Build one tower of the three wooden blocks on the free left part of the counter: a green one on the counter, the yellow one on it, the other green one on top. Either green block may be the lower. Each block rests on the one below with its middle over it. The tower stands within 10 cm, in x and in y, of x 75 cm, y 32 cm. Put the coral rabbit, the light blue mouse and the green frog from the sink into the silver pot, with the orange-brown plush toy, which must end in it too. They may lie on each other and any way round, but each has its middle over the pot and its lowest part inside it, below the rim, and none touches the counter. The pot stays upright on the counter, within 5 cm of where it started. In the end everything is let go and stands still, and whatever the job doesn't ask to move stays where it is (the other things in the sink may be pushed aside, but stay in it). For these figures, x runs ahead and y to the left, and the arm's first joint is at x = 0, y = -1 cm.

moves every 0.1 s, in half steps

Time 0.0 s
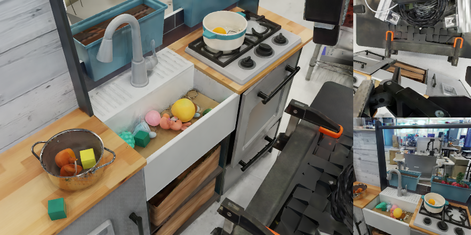C547 R542553337522597508454518413088e633454285

R483520501501506502474
R463540502500512504474
R446560504501520506477
R435574502498524505488
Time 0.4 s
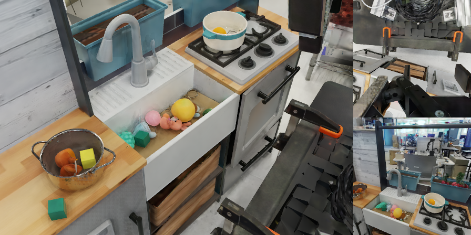C547 R538558337520598509450518415063e629452287

R428580503498526505500
R444562503497522504500
R440560504498522505500
R433556503496524506500
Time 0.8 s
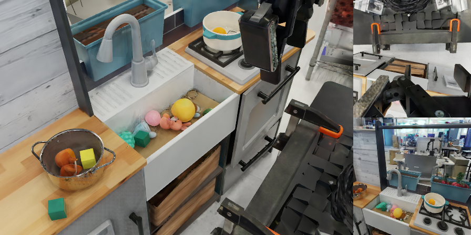C547 R531568338518598507442517421062e618450293

R425562505497528508500
R436552504496524506500
R433556503496524506500
R429560505496524506500
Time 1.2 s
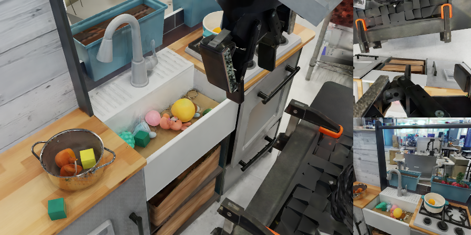C547 R523577338516599505433514427062e608449299

R423566506499526507500
R435556507498522505500
R433560508498522505500
R430562511500524504500
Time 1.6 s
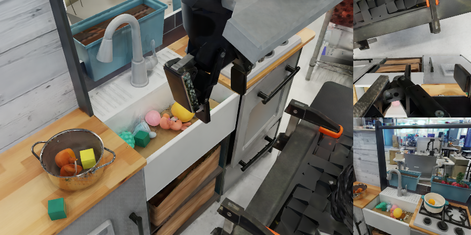C547 R514585338512599502425511434062e598451305

R425568514501526506500
R435558513502520504500
R434562514502520504500
R432564515502522504500
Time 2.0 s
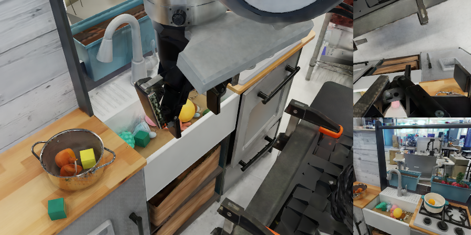C547 R506594338510599501419509443062e588454313

R425570514501524506500
R435558513500520504500
R433562512500520504500
R429564514503522505500
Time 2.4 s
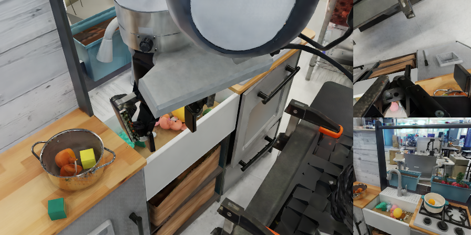C547 R498603339507600500413506451062e579459319

R421570516503524505500
R434560514503520505500
R429560514503520505500
R424562517503522505500
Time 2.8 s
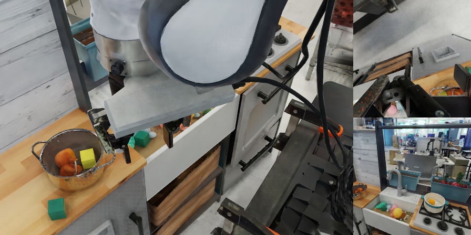C547 R489611339504600499408503460062e570465324

R416564518503524505500
R428554517503520505500
R424556517504516503500
R419556516504514503500
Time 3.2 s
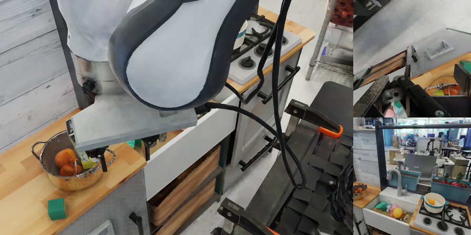C547 R480619340502600498405501469062e561472327

R408558517504514503500
R424550517504512503500
R419550516505508502500
R416550518504504500500
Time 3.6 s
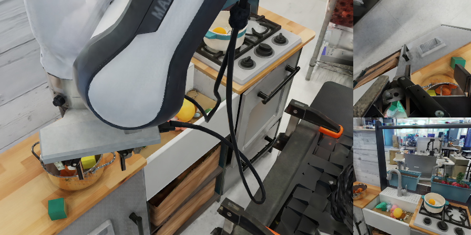C547 R470625340500600498404499473062e554480328

R405552519
R422544517
R421544520
R423540519505502496500
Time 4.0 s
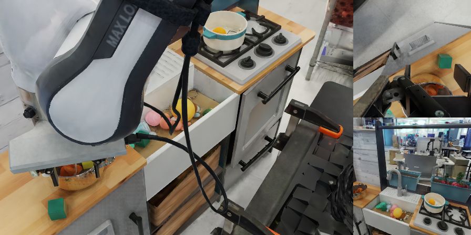C547 R458631341499600498404498473062e547489329

R424536521505502496500
R429532518505502496500
R443528516505504496500
R454524515505504496500
